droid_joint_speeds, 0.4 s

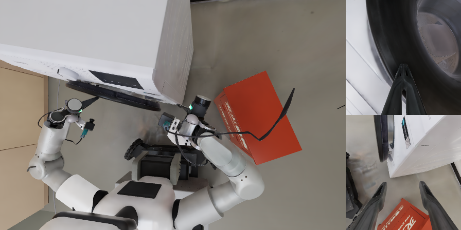R joints -91 -61 63 -11 93 24 65, 320 -123 767, 42 58 -70, 90 -37 23, 41. L joints -78 69 -70 2 40 -34 -40, 362 208 694, 56 -50 -66, -24 67 -70, 0. Camera 310 -192 1236, 0 16 -99, 3 -99 -16

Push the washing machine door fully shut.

[0.00, 0.00, 0.00, 0.00, 0.00, 0.00, 0.00, 0.01, 0.00, 0.00, 0.00, 0.00, 0.00, 0.00, 0.00, 1.00]
